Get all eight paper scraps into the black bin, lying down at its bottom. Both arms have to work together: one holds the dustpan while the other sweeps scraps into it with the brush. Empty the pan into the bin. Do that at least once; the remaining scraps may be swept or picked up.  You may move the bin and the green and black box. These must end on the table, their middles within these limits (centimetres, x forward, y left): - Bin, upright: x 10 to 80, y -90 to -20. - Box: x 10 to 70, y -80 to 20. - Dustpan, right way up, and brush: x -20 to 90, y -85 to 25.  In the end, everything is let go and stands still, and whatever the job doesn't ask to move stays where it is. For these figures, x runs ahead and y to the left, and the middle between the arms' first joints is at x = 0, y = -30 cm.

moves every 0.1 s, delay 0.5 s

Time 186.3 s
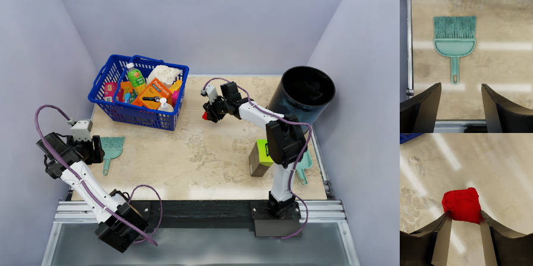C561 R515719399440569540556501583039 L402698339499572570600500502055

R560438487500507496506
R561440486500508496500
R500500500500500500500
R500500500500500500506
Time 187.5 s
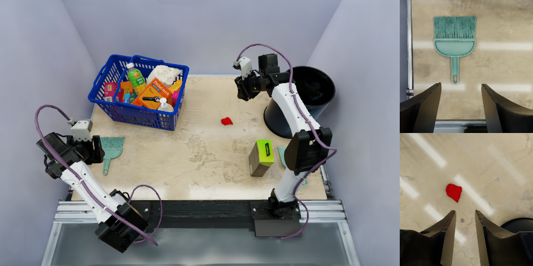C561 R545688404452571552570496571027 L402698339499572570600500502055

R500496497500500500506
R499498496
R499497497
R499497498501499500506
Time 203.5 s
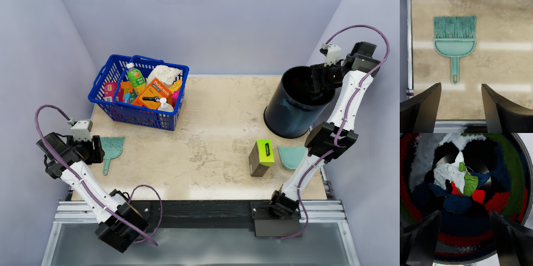C561 R619673402483577562596499529068 L402698339499572570600500502055

R490490475
R490487477
R490487480
R491489481
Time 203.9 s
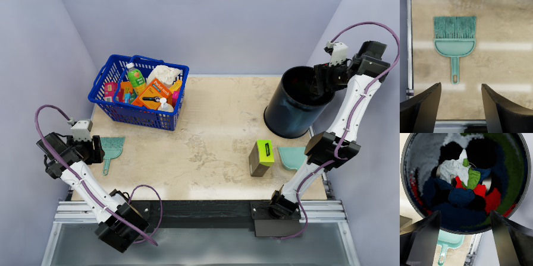C561 R616665394484575565596496529068 L402698339499572570600500502055

R492491482
R492492482
R493492483
R493492485
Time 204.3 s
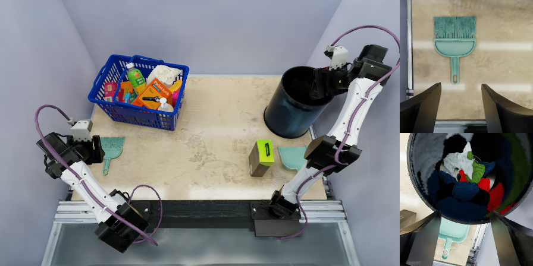C561 R615664389483576563596497528068 L402698339499572570600500502055

R494493487
R494494489
R495495490
R495494490
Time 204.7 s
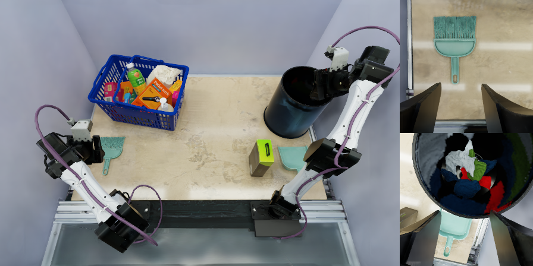C561 R614663387483575564596497529068 L402698339499572570600500502055

R495494490
R495494491
R496495494
R498498497
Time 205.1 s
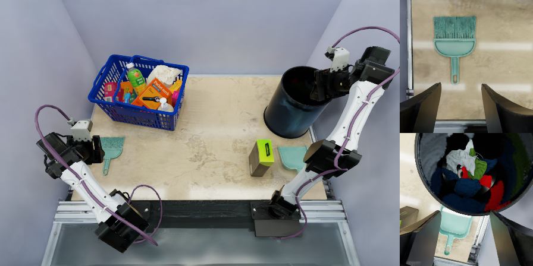C561 R614662386483575564596497529068 L402698339499572570600500502055

hold
R501502502
R501502502
R501501502
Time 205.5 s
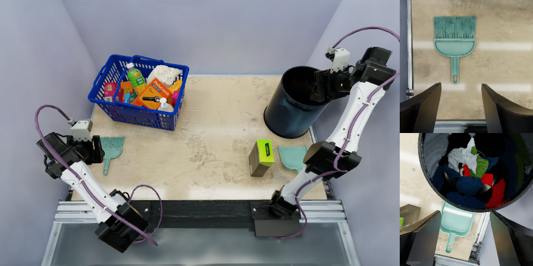C561 R613661383483575563596497529068 L402698339499572570600500502055

R501501502
R501501502
R501501502
R501501502
R501501502
R501501502
R501501502
R501501502
R501501502
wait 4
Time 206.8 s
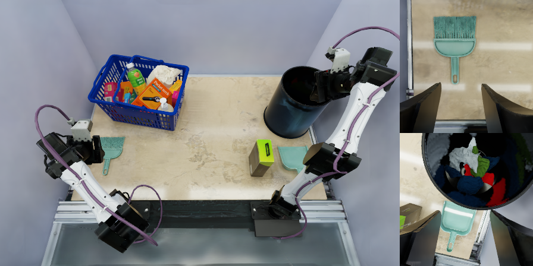C561 R612661383483575563596497529068 L402698339499572570600500502055

hold
hold
hold
hold
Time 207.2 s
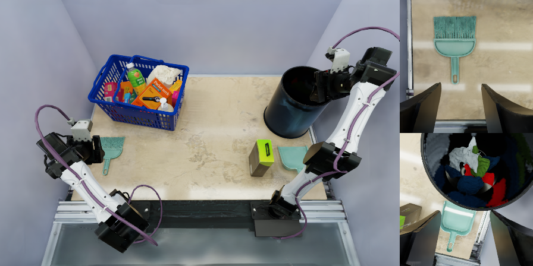C561 R612661383483576563596498529068 L402698339499572570600500502055

done
